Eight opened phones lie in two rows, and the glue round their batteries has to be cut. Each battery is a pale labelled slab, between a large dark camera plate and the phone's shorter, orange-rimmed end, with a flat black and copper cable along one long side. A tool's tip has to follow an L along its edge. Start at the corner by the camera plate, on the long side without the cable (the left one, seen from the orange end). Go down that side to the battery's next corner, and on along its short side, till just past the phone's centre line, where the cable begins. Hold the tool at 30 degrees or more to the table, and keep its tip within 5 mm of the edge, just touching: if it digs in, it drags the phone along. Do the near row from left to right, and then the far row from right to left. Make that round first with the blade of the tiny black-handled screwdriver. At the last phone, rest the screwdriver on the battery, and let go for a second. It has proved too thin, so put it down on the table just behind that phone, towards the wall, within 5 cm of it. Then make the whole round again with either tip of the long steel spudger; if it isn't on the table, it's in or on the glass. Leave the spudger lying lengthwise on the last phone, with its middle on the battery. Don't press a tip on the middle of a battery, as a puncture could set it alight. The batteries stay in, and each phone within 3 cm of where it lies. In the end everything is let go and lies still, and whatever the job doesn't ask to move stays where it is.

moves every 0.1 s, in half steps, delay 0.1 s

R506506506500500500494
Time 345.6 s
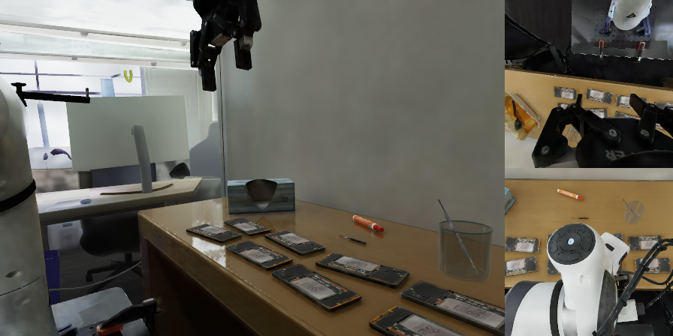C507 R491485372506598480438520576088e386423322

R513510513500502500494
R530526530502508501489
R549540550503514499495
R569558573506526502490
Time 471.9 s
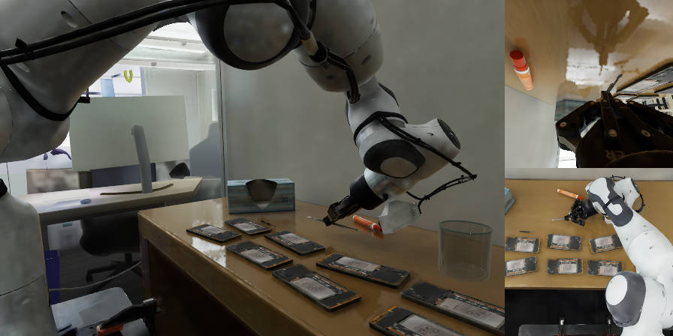C507 R545560455450562560424500435005e496463348

R509532494492496497495
R509532494492496497495
R509530494493496496495
R510528492493496496495
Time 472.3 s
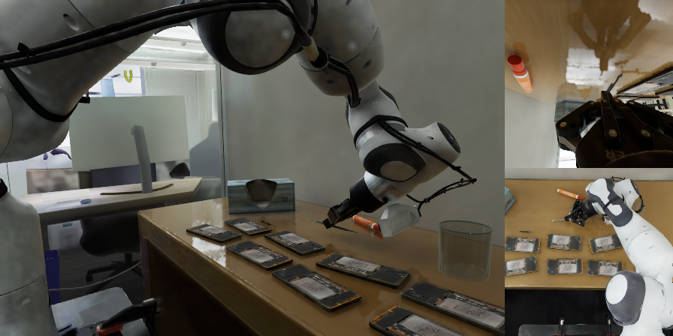C507 R545561455449562560424500435005e496464348

R510528492493496496495
R510528492492498497495
R510528492492498497495
R509526494492498497495
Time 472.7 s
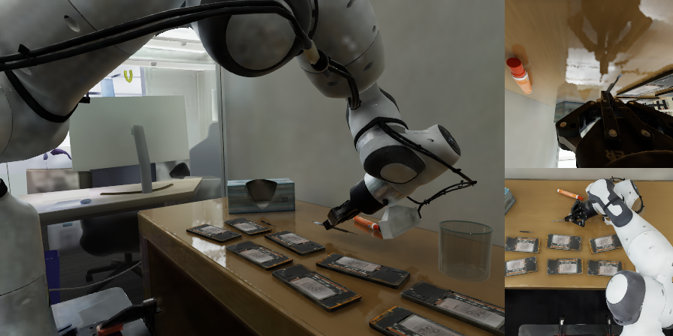C507 R545562455449562560424500435005e497464348

R509526494491498496495
R509526494492496494495
R509524494492496494495
R508520496494498498495
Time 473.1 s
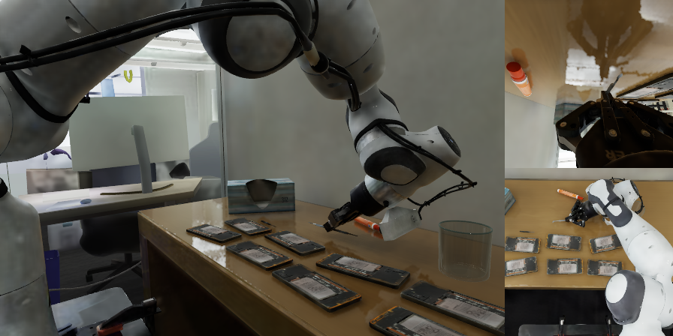C507 R545563454449563559424500434005e497465348

R507516497
R508514496
R505512496
R501506498
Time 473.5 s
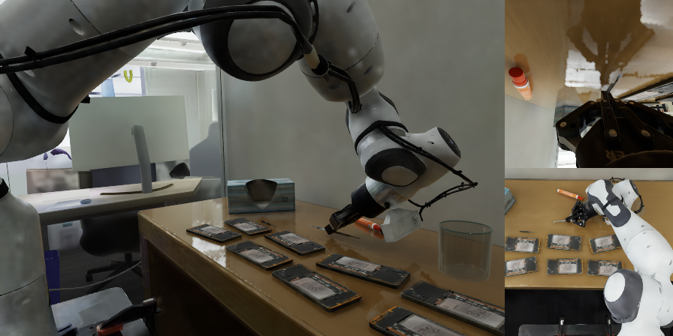C507 R546565454450565558425500434005e497466349

hold
hold
R497496498
R498496496
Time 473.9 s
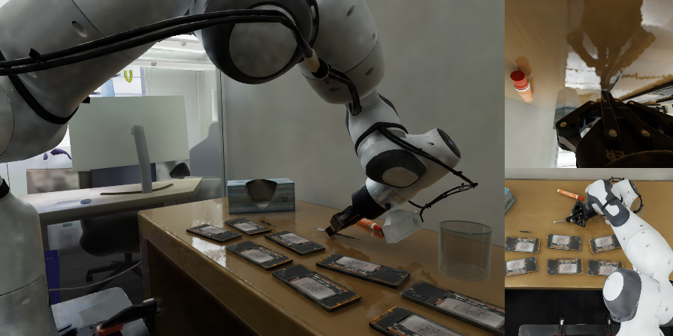C507 R546566454450565557425500434005e497466350

R497498498
R497498498
R497498498
hold
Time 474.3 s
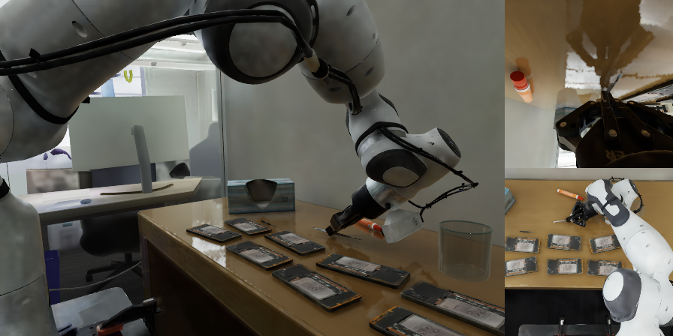C507 R546565454450565557425499434005e497466350

hold
hold
hold
R500500500500500500514
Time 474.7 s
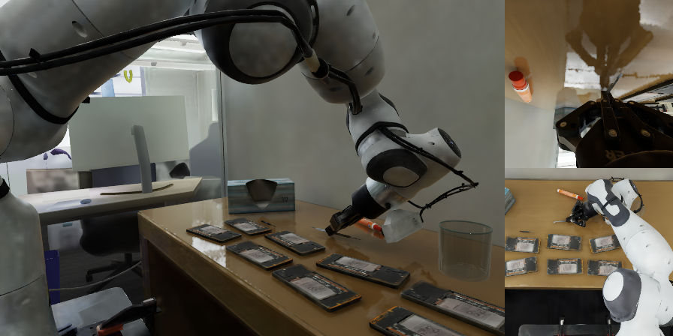C507 R546565454449565557425499434005e497466350

R500500500500500500505
hold
hold
hold
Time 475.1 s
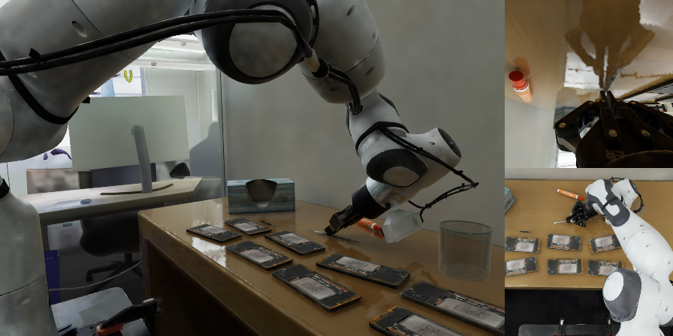C507 R546565454449565557425499434009e497466350

hold
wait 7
R501498498500500500508
R503496495500500500508
R507490490500500500513
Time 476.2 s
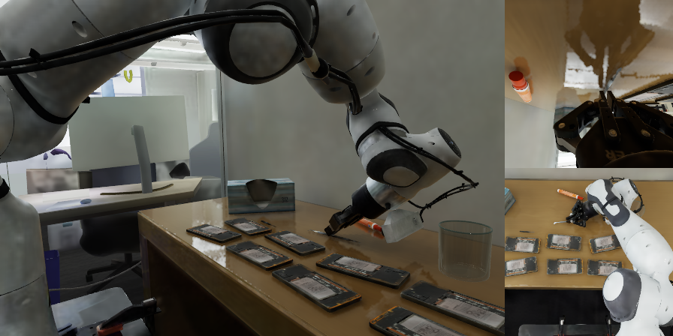C507 R546565454449565557425499434018e497466350

R512484486500500500507
R518474476500500500510
R524466468500500500505
R519468472498500496505
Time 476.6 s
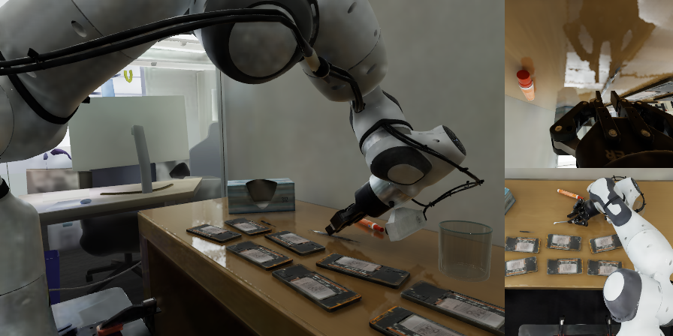C507 R548563452449564557425499434029e497466349

R511474481494500494500
R500474490483500486500
R493472496474498478500
R489466498462500467500
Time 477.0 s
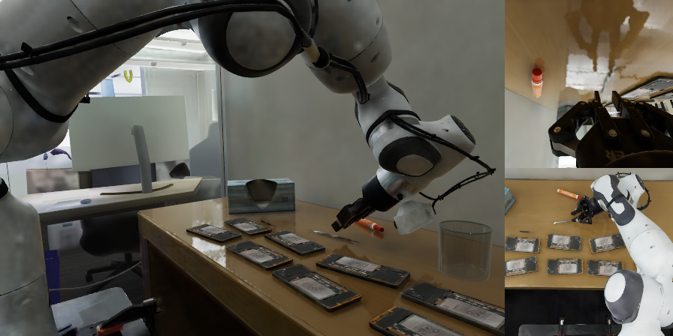C507 R551560450451569554425499434030e495462350

R488462499453500456500
R483466500445502449500
R479470503442502444500
R479492498442502444505
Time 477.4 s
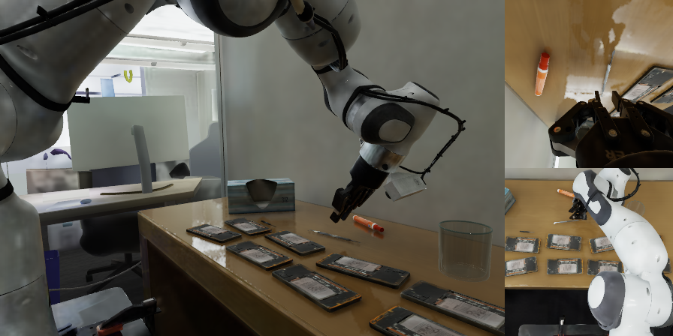C507 R550555453467588533426497433030e488452359

R483512493444502443505
R488526485453502451500
R494530484461502457500
R498524482475502469500
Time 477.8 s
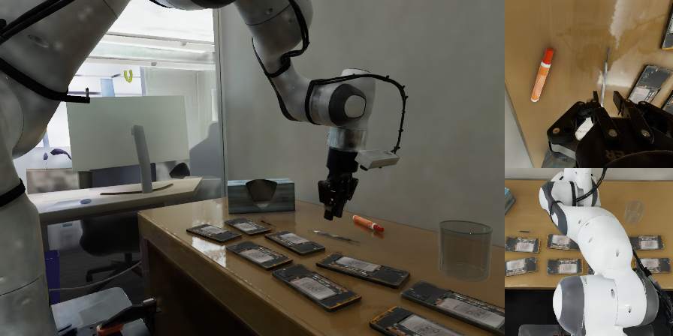C507 R548558454490599506426497433036e480444369

R501518484486502478500
R500508486495502487500
R498502489501502491500
R496500492502502494500
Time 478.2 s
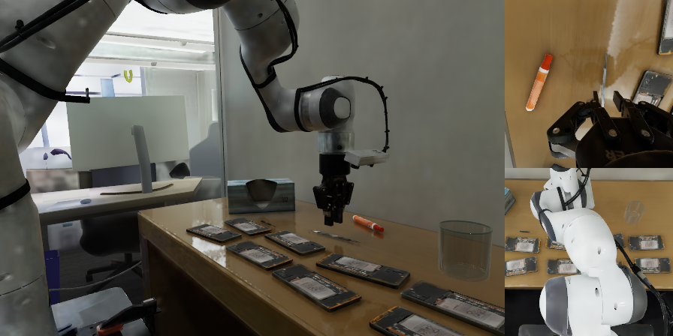C507 R549560452497600498425497434036e477443374

R493498496503500495500
R492500497503500495500
R489500498503500495500
R489500498
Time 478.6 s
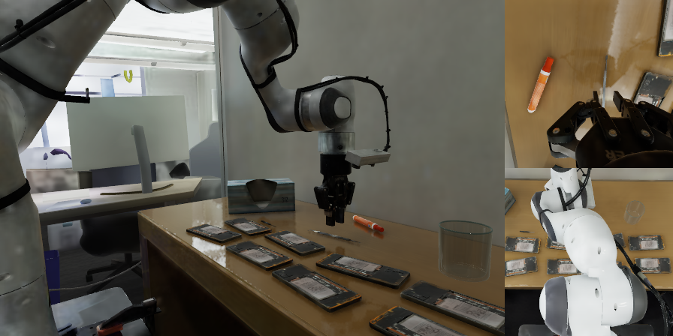C507 R549560452499600499425498434036e477443373

R491500496
R493500496
hold
hold
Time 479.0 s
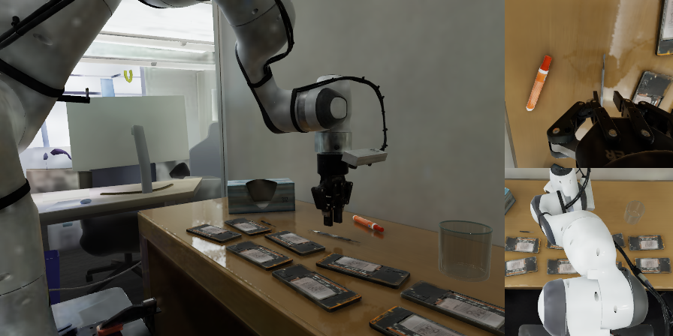C507 R548559451500600499425500434036e476441373

hold
R502502504
R502502504
R502502504
R502502504
R502502504
R502502504
R502502504
R502508504
R502514504
R502524504
R503532502
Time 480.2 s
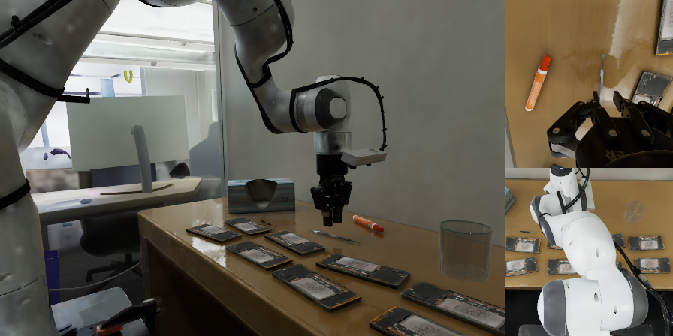C507 R548560451500600499425500434036e476441373

R505534503500502500493
R505534503500502500493
R505528503500502500492
R504524505
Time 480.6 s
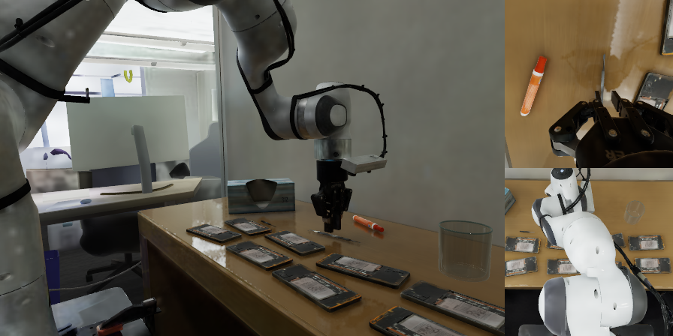C507 R548565451500600499424499435027e477443374

R505518503
R505514503
R505512503
R505512503
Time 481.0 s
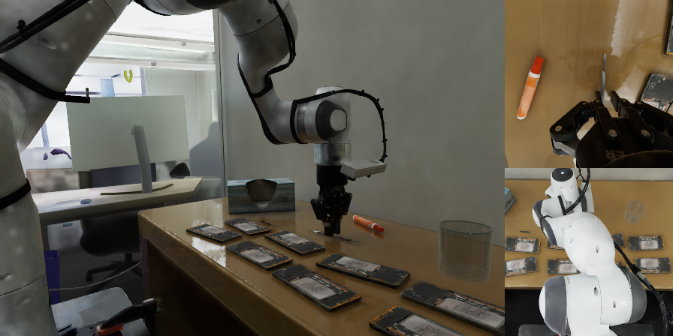C507 R548566451500600499424499435026e477444374

R505512503
R505512503
R505512503
R505510503
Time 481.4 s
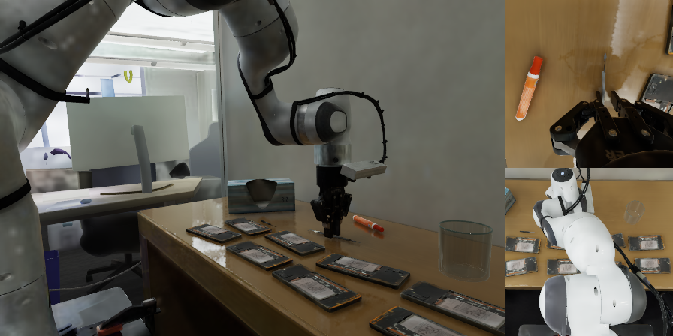C507 R548567451500600499424499435026e478444374

R505510503
R505510503
R507510504
R505508503
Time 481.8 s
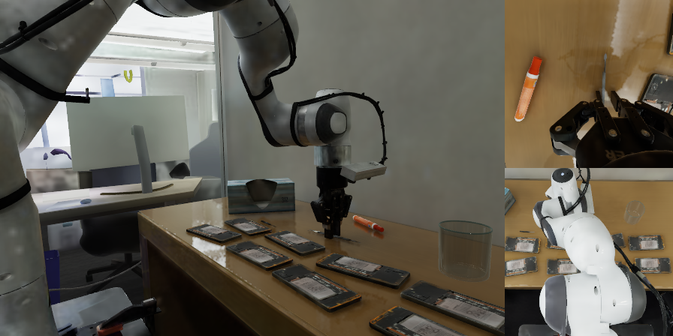C507 R548568451500600499424499435026e478444374

R507508504
R507506504
R507506504
R505506503
R505506503
R503506502
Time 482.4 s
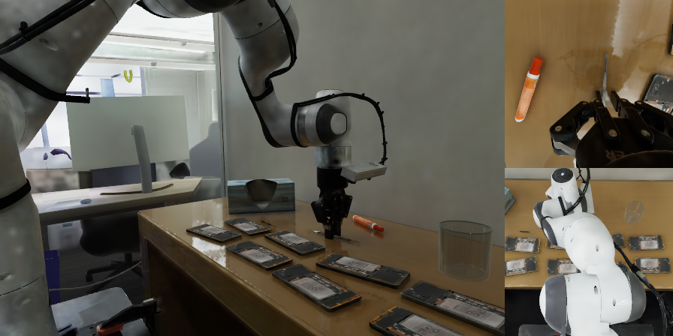C507 R548568451500600499424500435026e478445374

R502506501
R500506500
R498506499
R498506499
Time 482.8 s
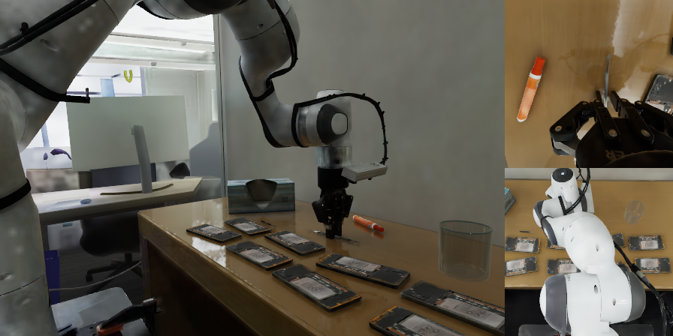C507 R549568452500600500424500435026e478445375

R498506499
R498506499
R498506499
R498506499
R497506498
R497500498
R497494498
R497494498
R497494498
R497496498499500502474
R497500498499500502474
R497500498499500502477
R497500498499500502486
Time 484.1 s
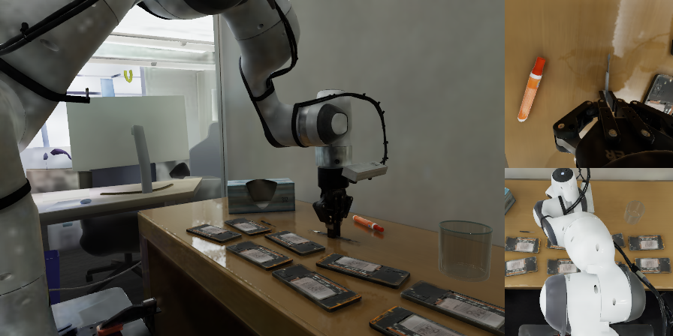C507 R549568452500600500424500435005e478445375

R497500498499500502495
R497500498499500502495
R497500498499500502495
R497500498
R497500498
R497500498
R497500498
R497500498
R497500498
R497500498
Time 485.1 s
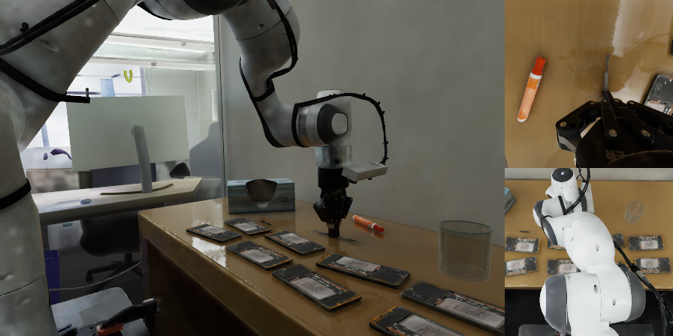C507 R549568452500600499424500435005e478445375

R497500498
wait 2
R498494499
R498488499
R498478499
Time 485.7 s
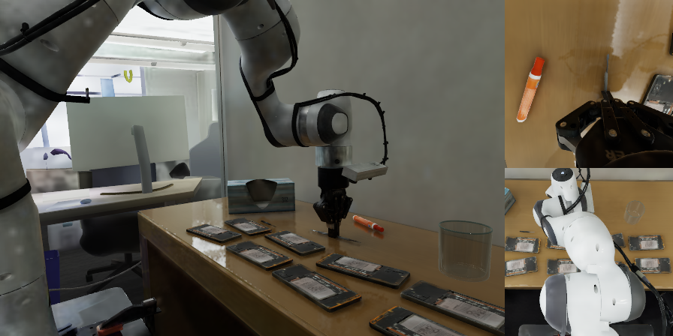C507 R548568452500600499424499435005e478445375

R499468502
R499456502
R499444504
R496436507
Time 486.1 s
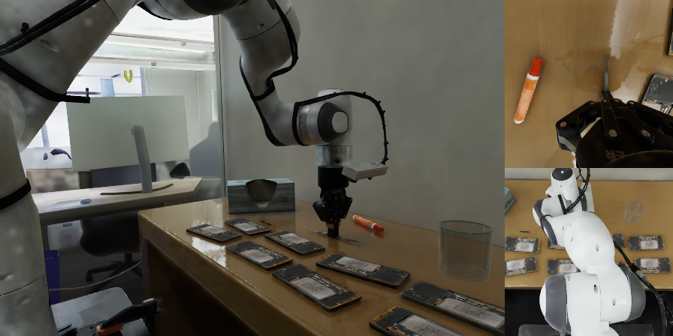C507 R548567451499600497424497435005e478445375

R490432508506500499495
R460426516513496502495
R429420522517492504495
R382422529523484508495
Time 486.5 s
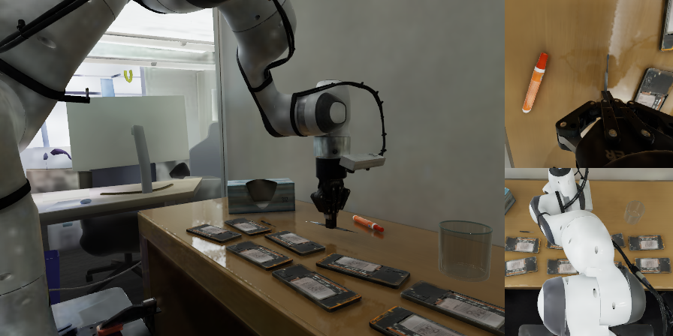C507 R545560455497600501424498435005e475441373

R349424531528480509495
R330432530534476511495
R326440525538474511495
R329450517540472512495
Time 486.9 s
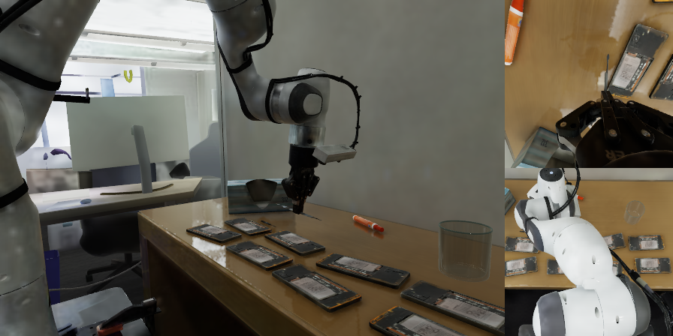C507 R520552464485598514432500427005e469433369

R337458513540472512495
R344470510538472511495
R350480512538474511495
R356494514535476509495
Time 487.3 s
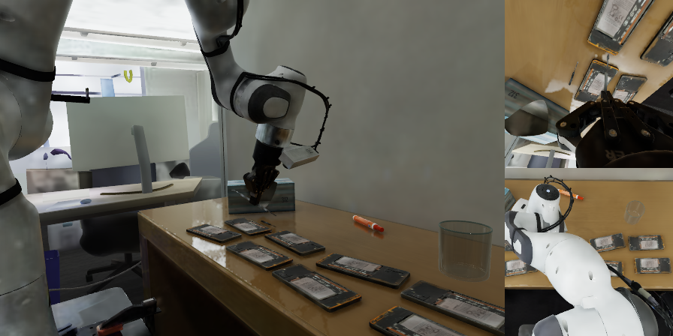C507 R489547470466589531444507418005e463427363

R359504516532478507495
R383520513525484505495
R405530513522486503495
R446536509517492500495
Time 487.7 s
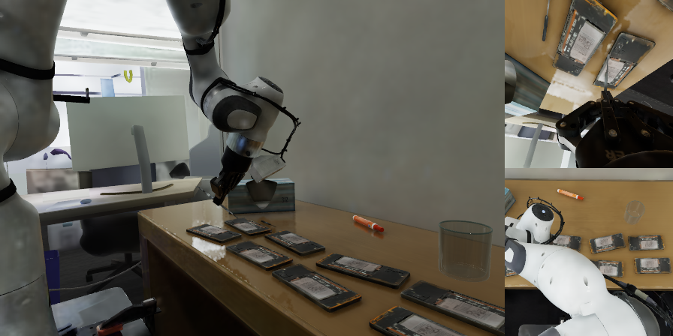C507 R470549473456583535451511413005e463427362

R477536506514496497495
R501524503511500495495
R512512503509502494495
R516504501508504491495
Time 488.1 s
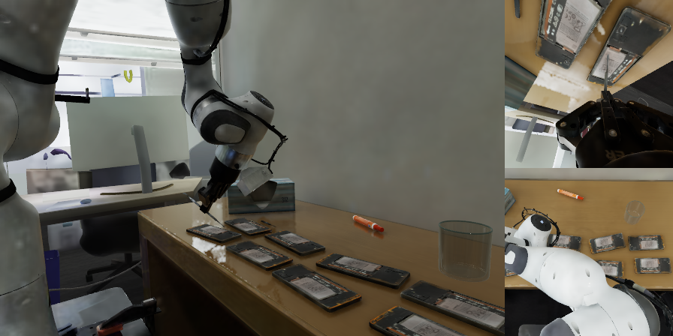C507 R464554474453580537453513413005e466429362

R519498501507504490495
R520496499507502490495
R518496498505502489495
R515498496504502491495
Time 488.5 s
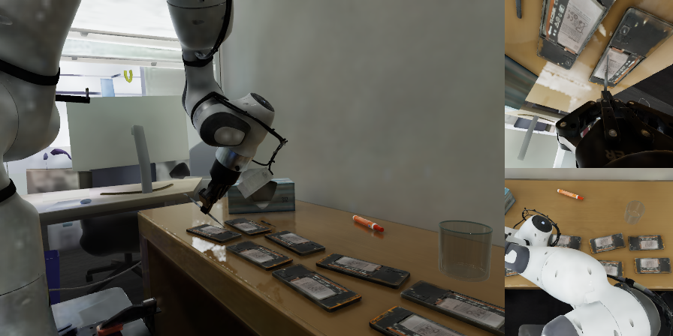C507 R466554475454580539453515413005e467429362

R509498494502502494495
R503498492
R502498494
R501498496
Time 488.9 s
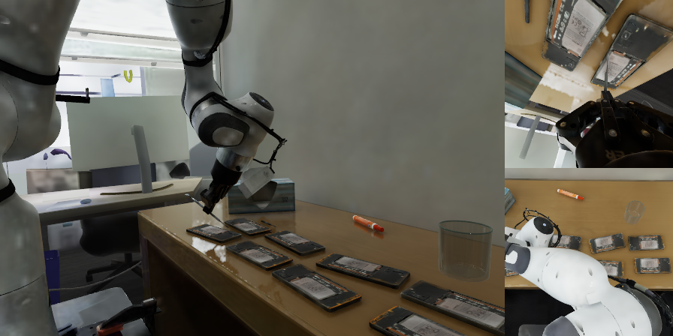C507 R467554474456580540452517414005e467429362

hold
hold
hold
hold
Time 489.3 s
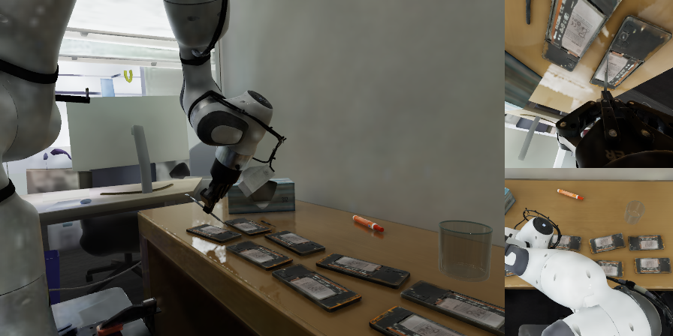C507 R467554474457581540453518414005e466428362

hold
hold
hold
R499502502498500503495
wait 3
R499502502497500505495
R499502502497498505495
R499500504498498506495
R501500506
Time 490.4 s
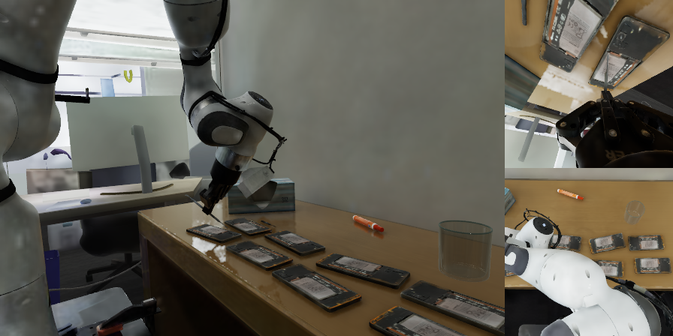C507 R467554473456581539452516414005e466429362

R501500506
R501502503
R499502502498498503495
R500502500
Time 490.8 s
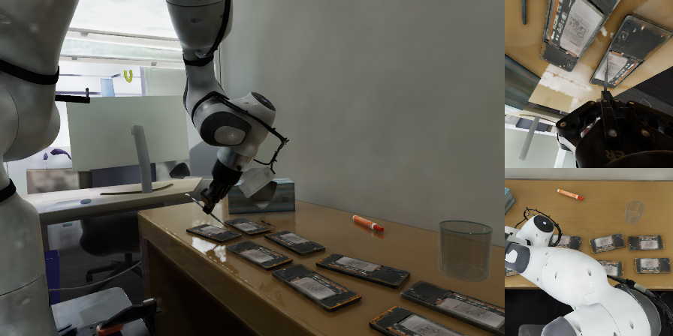C507 R467554474454580539452515413005e467429362

hold
hold
R500502500
R498502499499500502495
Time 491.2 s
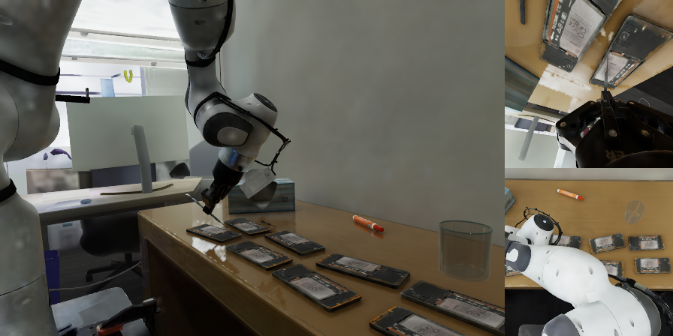C507 R467554474453580538453514413005e467430362

hold
R500502500498500503495
hold
hold
R498502503
